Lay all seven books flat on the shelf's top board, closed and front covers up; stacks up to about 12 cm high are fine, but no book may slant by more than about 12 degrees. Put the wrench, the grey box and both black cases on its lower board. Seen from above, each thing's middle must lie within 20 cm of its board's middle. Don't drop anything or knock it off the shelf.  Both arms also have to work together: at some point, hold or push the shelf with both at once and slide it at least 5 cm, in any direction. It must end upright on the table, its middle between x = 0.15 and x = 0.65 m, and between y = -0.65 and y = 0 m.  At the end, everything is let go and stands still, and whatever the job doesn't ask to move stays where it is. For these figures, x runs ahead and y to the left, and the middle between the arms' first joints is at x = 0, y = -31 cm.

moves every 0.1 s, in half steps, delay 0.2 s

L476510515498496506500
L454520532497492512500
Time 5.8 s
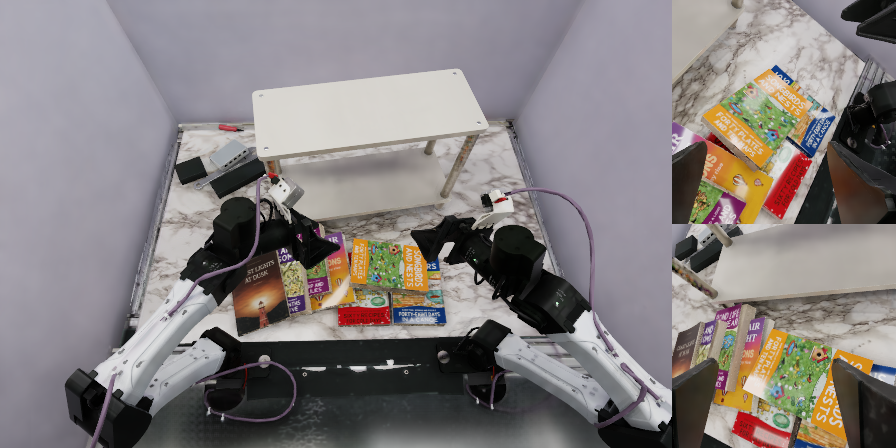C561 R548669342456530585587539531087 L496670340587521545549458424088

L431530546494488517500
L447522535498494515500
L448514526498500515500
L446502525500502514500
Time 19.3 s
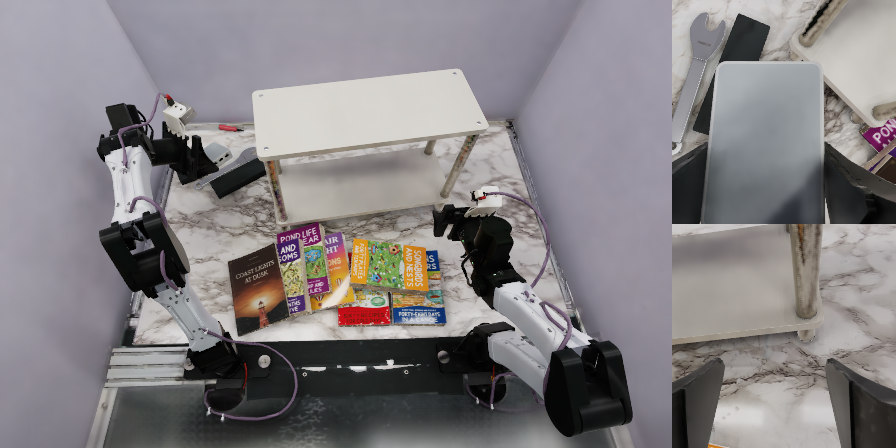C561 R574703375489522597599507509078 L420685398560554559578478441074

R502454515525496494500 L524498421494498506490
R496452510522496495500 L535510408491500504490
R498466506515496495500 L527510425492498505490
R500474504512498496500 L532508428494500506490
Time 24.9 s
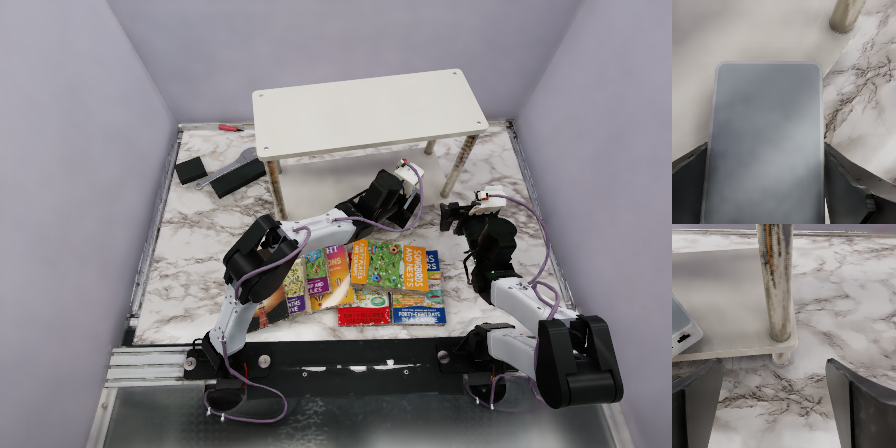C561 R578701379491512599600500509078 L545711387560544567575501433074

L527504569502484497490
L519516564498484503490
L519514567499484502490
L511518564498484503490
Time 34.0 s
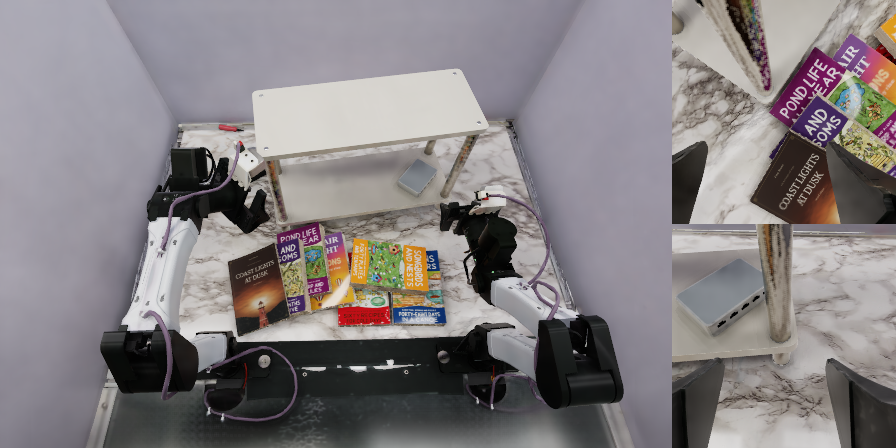C561 R578701379491512599600500509078 L454681365558560554570497428087

L470478543509510494500
L473478547509512494500
L462478563512510493500
L471480550509508494500
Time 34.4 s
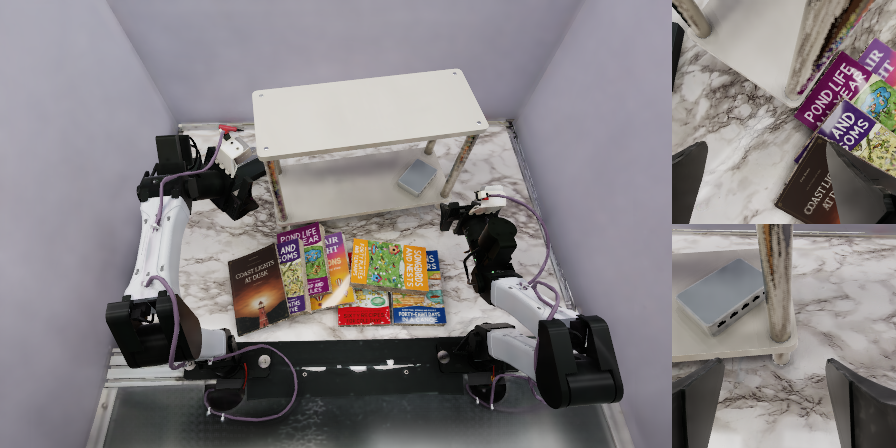C561 R578701379491512599600500509078 L447682374560559554570496428087

L473488547509510494500
L474488552510510495500
L465488570513510494500
L471490553512508496500
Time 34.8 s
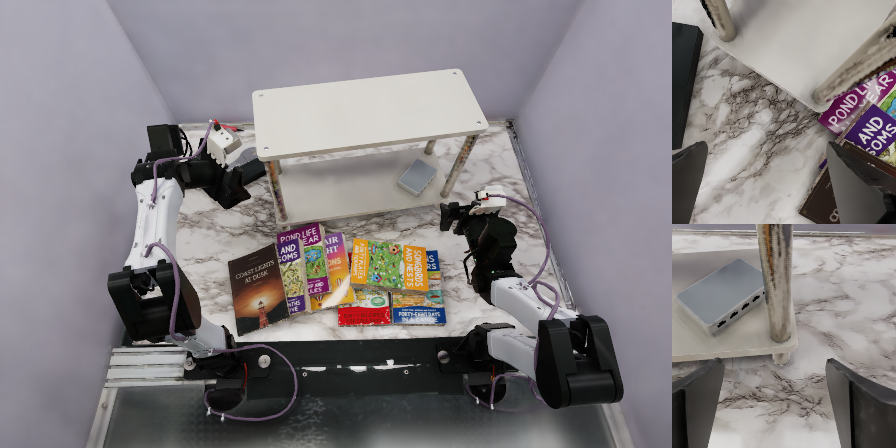C561 R578701379491512599600500509078 L441684382561558554569494428087

L473496554513510494500
L476498556515512495500
L471500572516512494500
L475498558513510494500
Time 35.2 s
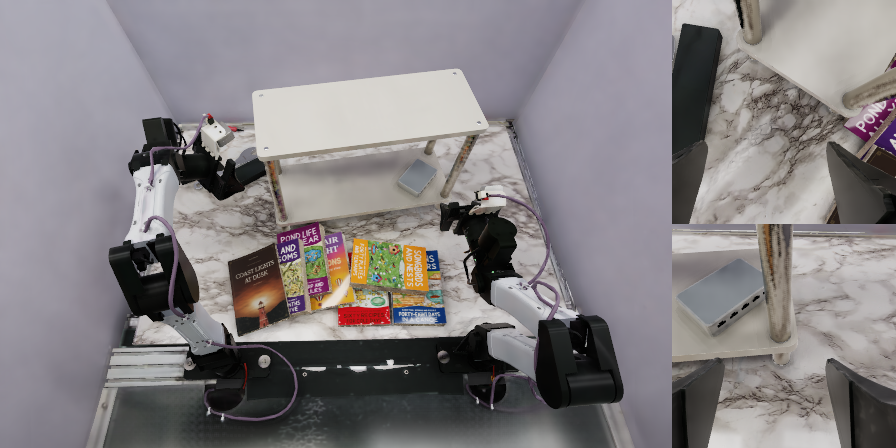C561 R578701379491512599600500509078 L436689391563557553568493427087

L478506553513510494500
L480506554513510494500
L477512566515512495500
L480506554513510494500
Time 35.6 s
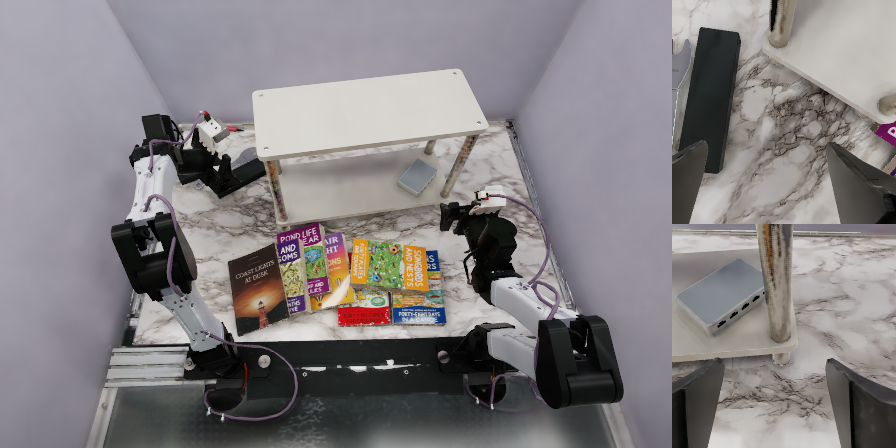C561 R578701379491512599600500509078 L431695400565555552566493425087

L482516550512510496500
L488518549513510494500
L487518558515512495500
L489514550513510494500
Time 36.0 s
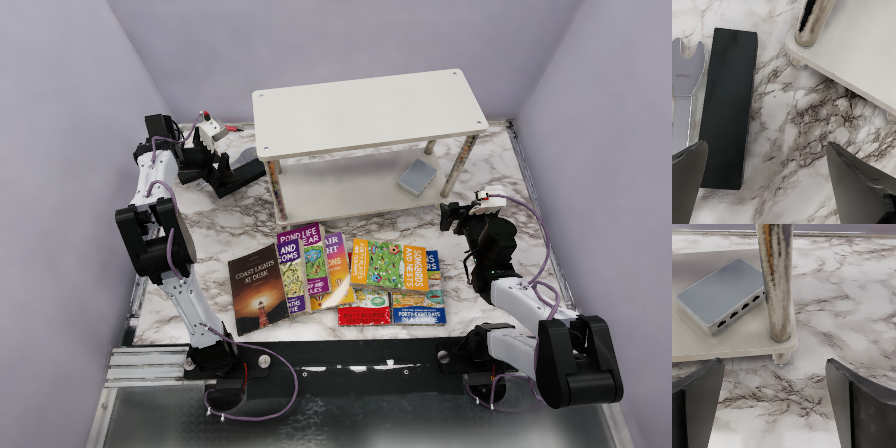C561 R578701379491512599600500509078 L428703407567554551564493424087

L491512540510510495500
L494502532512508496500
L497496531512508496500
L496496528512508496500
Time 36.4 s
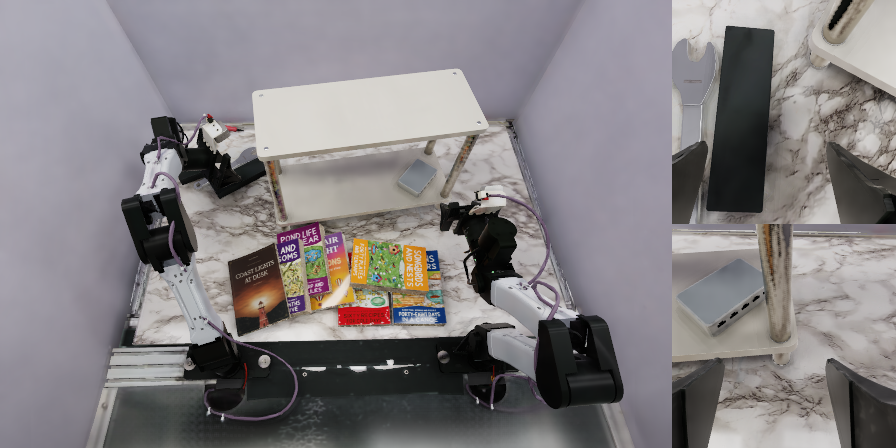C561 R578701379491512599600500509078 L427711414569553550562493422087

L498494525510508495500
L499490521510508495500
L500486519510508495500
L501484517510508495500
